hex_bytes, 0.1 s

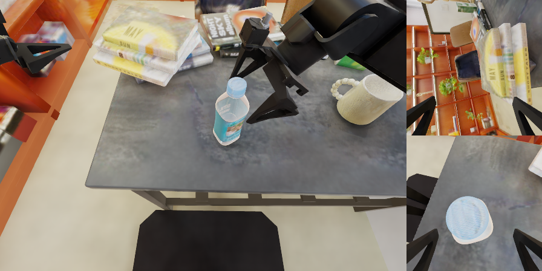R 77 266 224, -62 77 -15, -23 0 97, 99. L -239 164 305, 67 34 65, -25 94 -24, 99. Base. Camera 387, 0 88 47, 100 0 0

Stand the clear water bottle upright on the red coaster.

8097F8813800800800021800800800800800800027800800800
